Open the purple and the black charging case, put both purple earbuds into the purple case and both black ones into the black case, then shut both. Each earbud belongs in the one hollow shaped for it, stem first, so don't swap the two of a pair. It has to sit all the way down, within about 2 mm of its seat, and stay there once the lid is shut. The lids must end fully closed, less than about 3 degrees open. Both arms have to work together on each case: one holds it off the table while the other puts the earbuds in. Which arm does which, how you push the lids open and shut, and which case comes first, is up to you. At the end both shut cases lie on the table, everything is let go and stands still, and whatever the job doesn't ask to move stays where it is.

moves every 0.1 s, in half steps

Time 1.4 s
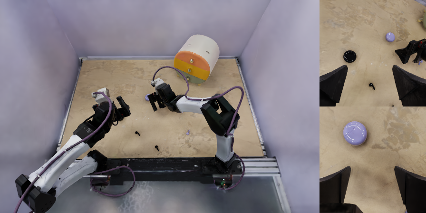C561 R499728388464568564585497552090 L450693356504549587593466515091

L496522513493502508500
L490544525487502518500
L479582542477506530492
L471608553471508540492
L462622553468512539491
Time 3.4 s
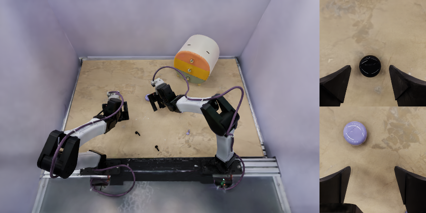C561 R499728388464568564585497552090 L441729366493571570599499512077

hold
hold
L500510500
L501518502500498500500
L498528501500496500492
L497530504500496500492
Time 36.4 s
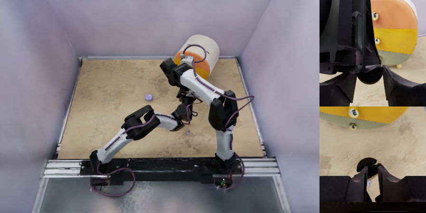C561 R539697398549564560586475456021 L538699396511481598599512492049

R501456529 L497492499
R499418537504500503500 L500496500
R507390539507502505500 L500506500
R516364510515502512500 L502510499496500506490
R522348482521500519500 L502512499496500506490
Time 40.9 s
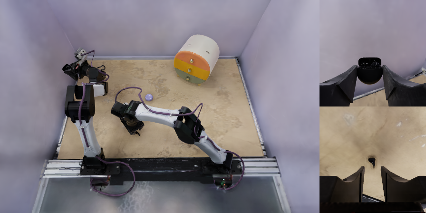C561 R466730341486597518578500563034 L378678410407481531530509595049

R491502500 L499504503
R493500499 L499504503
R496496500 L499504503
R496494500 L499504503
R496492502 L499504503
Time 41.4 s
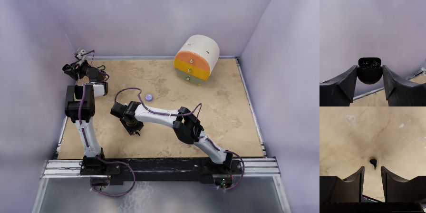C561 R465731341485597518578500563034 L378678410407481531530509595049

R496494502 L499504503
R498494501 L501504502
L501504502
L501504502
L501504502
L501504502
L501504502
L501504502
L501504502
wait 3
R504508503
R504514503
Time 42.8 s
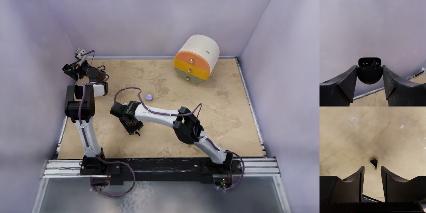C561 R465730341484597518577500563034 L378678410407481531529509595049

R505522504
R505532506
R507534505
R507530505
R504522507
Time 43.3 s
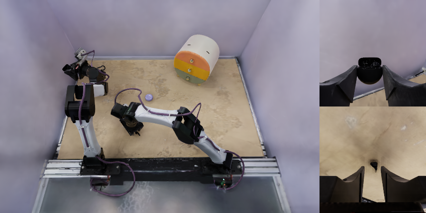C561 R465733341484597518577501564034 L378678410407481531529509595049

R505518506
R505518506
R507518505
R507518505
R509516504
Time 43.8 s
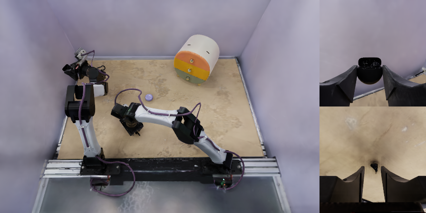C561 R465734341484597519577501564034 L378678410407481531529509595049

R507512505
R505508504
R502504504
hold
hold
R503506505
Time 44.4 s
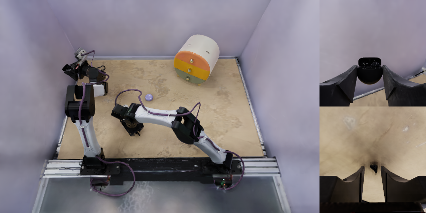C561 R465735341484597518577500564034 L378678410407481531529509595049

R505508509
R504508507
R503510505
R502510504
R501510502
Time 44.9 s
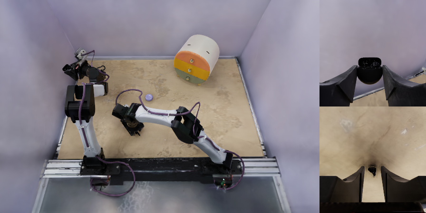C561 R465736342484597518577500564034 L378678410407481531530509595049

R502508499
R500500500
hold
R500498500
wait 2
R500496500
R500496500500500500466
R500496500500500500466
R500496500500500500478
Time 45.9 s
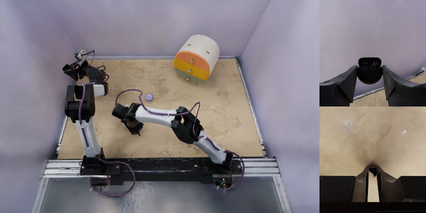C561 R465736342484597518577500564015 L378678410407481531530509595049

R500496500500500500486
R500496500500500500486
R500496500500500500486
hold
hold
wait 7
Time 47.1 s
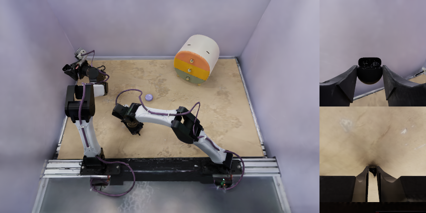C561 R465736342485597518577500564015 L378678410407481531530509595049

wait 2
R498470501
R498440501
R496400531505506509490
R500376561506512517490
R514368592510516524490
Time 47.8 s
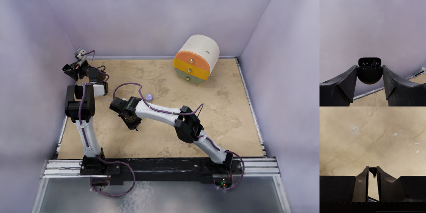C561 R463726345481596520578502563015 L378678410407481531530509595049

R522358612513520529490
R528350620517522534490 L530496509498508501490
R525334618522520538490 L559492519499518503490
R526324612527518540490 L608486530496536506490
R533320607530518541490 L650478538497550508490
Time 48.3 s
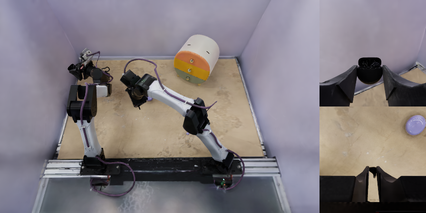C561 R469704372469589533586512549015 L387681413411481540538513591049

R543322601532518540490 L673464535500558509490
R551324600532518540490 L677444528505560509490
R558320599536518540490 L672432519512560505490
R558314599539518541490 L668434512513558504490
R565310590543518539490 L669442505514556502490
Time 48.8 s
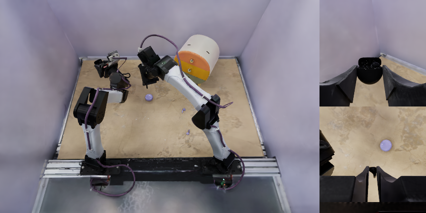C561 R481682392462577550590520538015 L423677419434477572570518569049

R568306584545516540490 L672446501513556500490
R580306571546516537490 L673444492515556499490
R586302566548518536490 L672438484516556496490
R587308556550518535490 L668434472517556494490
R586316544551518534490 L667432466518556491490
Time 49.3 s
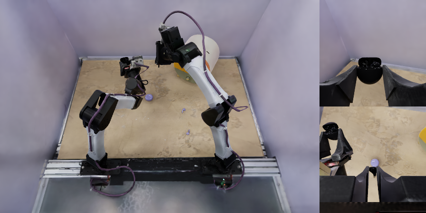C561 R498658407460560569592527530015 L458673418465473590590518540049

R554372517541510526490 L664430456517554489490
R521420498532504519490 L662432448517554489490
R495456491525498514490 L659428438516554487490
R484474495519498511490 L656422431517554485490
R481464498519498511490 L633418431517548485490
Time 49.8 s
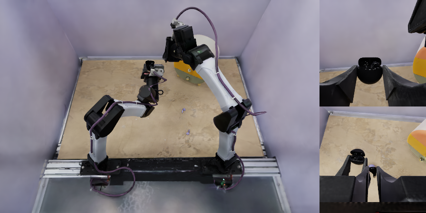C561 R506654407461553575592529527015 L492670407499470595598517506049

R483450498520498512490 L611418436516540483490
R484442495520498512490 L574422451515528481490
R486446491519498511490 L547424465513520482490
R488446490517498511490 L520428478511510481490
R488446490516498510490 L503430489511506481490
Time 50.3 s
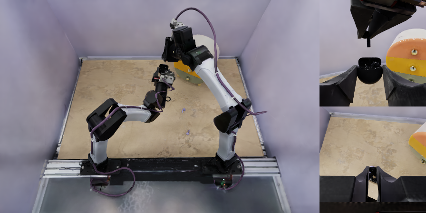C561 R505654408460551576591530528015 L506668400515469594598516490049

R491448491516498510490 L496430493511502481490
R494458496513498507490 L494430492511500483490
R498476501509500504490 L492430493511500483490
R500496504 L492430493511500483490
R499512507 L492436493510500484490
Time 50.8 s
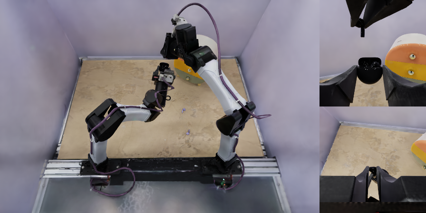C561 R504645406456542579589532532015 L506665400515466593598514489049

R500516504 L493456495507500487490
R500518504 L496484497502500495490
R500516504 L500506500
R500516504 L501514502
R499514503 L501514502
R499514503 L501512502
R499514503 L501512502
R499514503 L501512502
R499514503 L501512502
R499514503 L501512502
R499514503 L501512502
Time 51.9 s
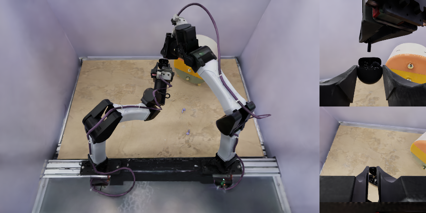C561 R504645407457542579589532532015 L505658399513462592599508489049

R499512503 L501512502
R500508500 L501512502
L501512502
L501510502
L501510502
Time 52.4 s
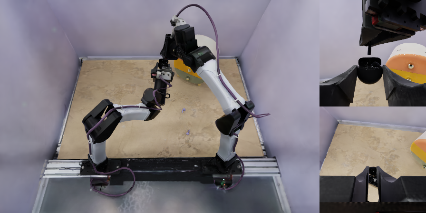C561 R503647407457544579590531532015 L505658399513462592599508489049

L503510501
L503510501
L503510501
L500506500
hold
R502496499
hold
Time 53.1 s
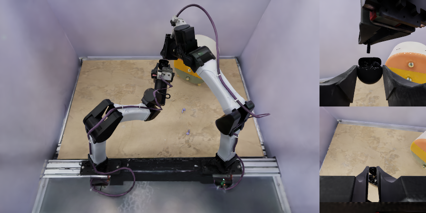C561 R504647407457544579590531532015 L505659399513463592599509489049

hold
hold
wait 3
R495504494505500502490
R487510489511498503490
R486512487511498503490
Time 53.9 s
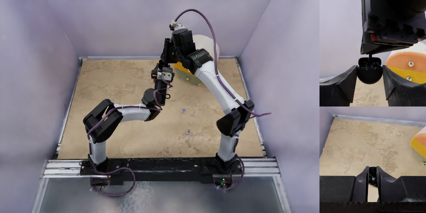C561 R504653407458547578590530530015 L505660399513463592599509489049

R483482484515498508490
R486460487517498511490 L500486500
R488464486514498511490 L500484500504500495490
R489464488514498509490 L502484499504500495490
R490464489511498508490 L500484500504500495490
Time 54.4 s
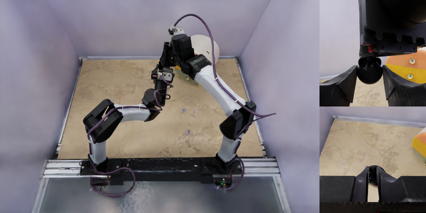C561 R503656405458544579590529531015 L505661399513465593599510490049

R490464489508498507490 L502484499504500495490
R490466489508496507490 L502486499504502495490
R492468488508496507490 L502486499
R492468488508496507490 L502486499
R493470490507498505490 L502490499
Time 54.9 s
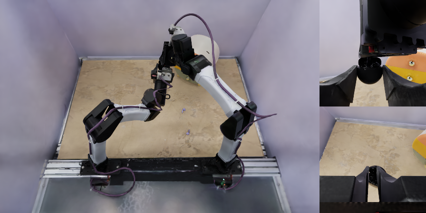C561 R502654405457542580590530532015 L505660399513463592599508490049

R494476492505498504490 L503494501
R495486496
R498492501 L503504501
R502494504 L501506502
R502494504 L501506502
R502494504 L501506502
R502494504 L501506502
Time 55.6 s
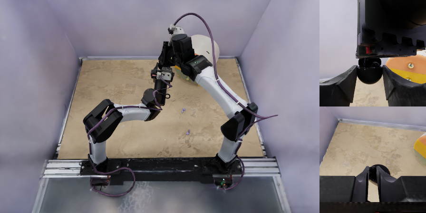C561 R501653404456541580589530534015 L505659399513462592599508489049

R502494504 L501506502
R502494504 L501506502
R502494504 L500506500
R502494504 L500506500
L498504501
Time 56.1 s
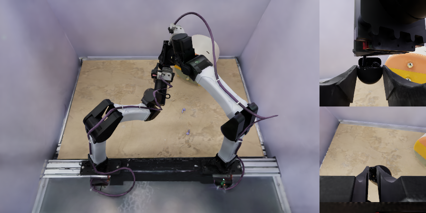C561 R501651404456540580589531534015 L506659399514462592599509489049

L498504501
R503504501 L498504501
R501506502
R500506500
R500506500
R500506500
R502506499
R502508499
R501512497
R501516497
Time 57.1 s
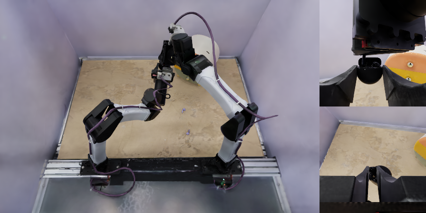C561 R501651404456540580589531534015 L506659399514463592599509488049

R500518496
R502510495
R502504495
R502504495
R503504496
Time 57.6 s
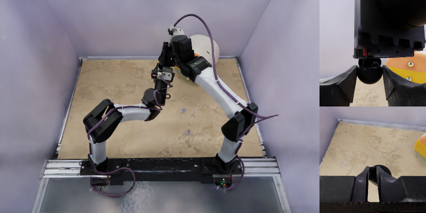C561 R501653404456540580589531534015 L506659399514463592599509489049

R503504496
R502504495
R502504495
R503504496
R501502497
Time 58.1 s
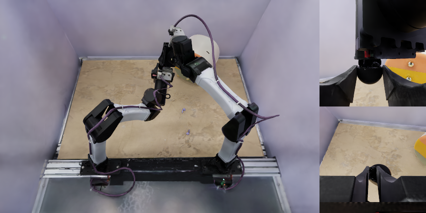C561 R501654404456540580589531534015 L506659399513463592599509489049

hold
R500504496
R497504495
R498504492
R497500490
R499500489
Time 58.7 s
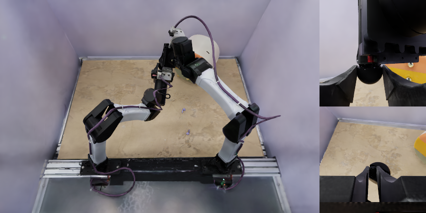C561 R502655403456540580589531534015 L506659399513463592599508489049

R497500490
R498502492
R496504493
R497504495
R498504496
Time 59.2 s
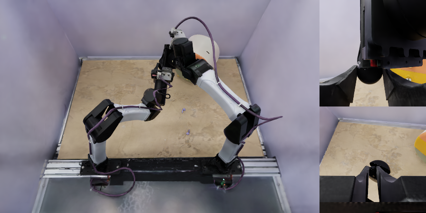C561 R502655402456540580589531534015 L506659399513463592599508489049

R496504497
R496504497
R496502497
R496502497
R496502497
R496502497
R499502498
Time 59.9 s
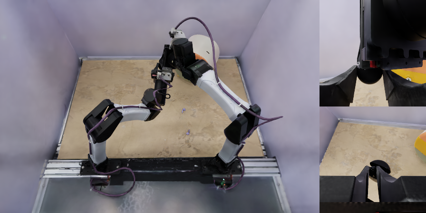C561 R502655402456540580589531534015 L506659399513463592599508489049

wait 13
R504502498
hold
R504502498
R504504498
R501506497
R502504499
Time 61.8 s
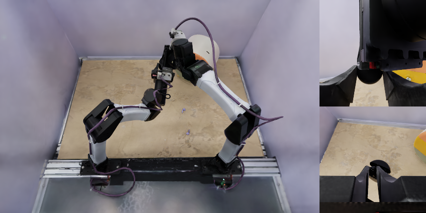C561 R502655402456540581589531533015 L506659399514463592599508489049

hold
hold
hold
R500504500499500498514
R498504501499500498507
R498504501500500500506
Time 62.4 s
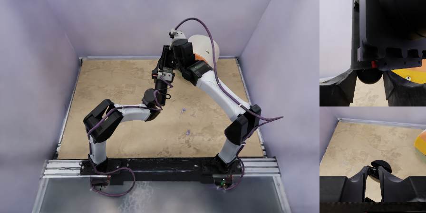C561 R502655401456540581589531533024 L506660399514464592599509489049

L497494499
R502498504 L497494499
R504492507 L497494499
R506476515 L499494498
R507458523 L499494498
R526438538501500497500 L499494498
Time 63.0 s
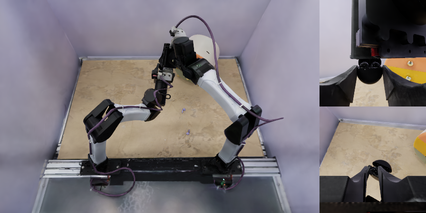C561 R502650401455539581589531534022 L506660399514464592599509489049

R540438551499500494500 L497494499
R578504550492500480500 L497494499
R603568539485498467500 L497496499
R599610517481494463513 L499496498
R586606501484492468513 L499496498
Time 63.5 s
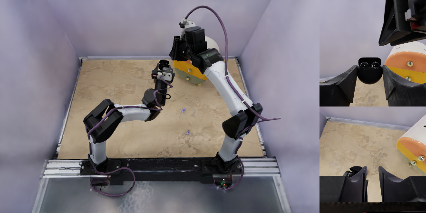C561 R517654409462548579592523530029 L506660399514463592599509489049

R558554490493490479513
R542512490503490489500
R523480497509492495500
R517478502511496499500
R511480508509498500500
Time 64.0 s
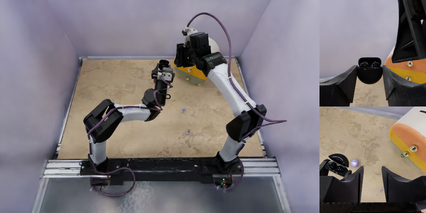C561 R523660406463554575593518533037 L506660399514463592599509489049

R507484510507498501500
R508484512507498501500
R508482512507498501500
R505484511507498501500
R503484510507500501500
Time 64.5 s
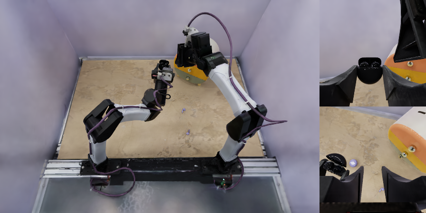C561 R524660406463554576593517533037 L506660399514463592599509489049

R499484507507500501500
R497488504
R498490501
R500492500
R499494498
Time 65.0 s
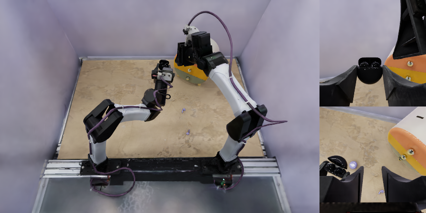C561 R524659407462552577593516534037 L506660399514463592599509489049

R499496498
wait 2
R502504499497500499500 L482518514496500505490
R502510499 L465538529491502509490
R501522497494500496500 L433576548478504514490
R500532496490500494500 L407606564468504516490
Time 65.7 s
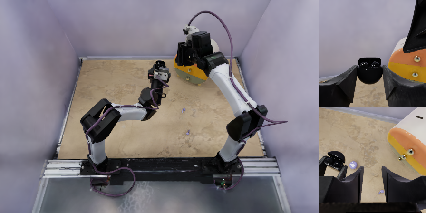C561 R524659407462552577593516534037 L499665402515468593599513489049

R499544494489500492500 L397628558458506515490
R501554493486500489500 L399638545455510512490
R503566492483498489500 L406646524451512505490
R502576490480498488500 L406650510446512501490
R502580490479498486500 L405650495444508495490
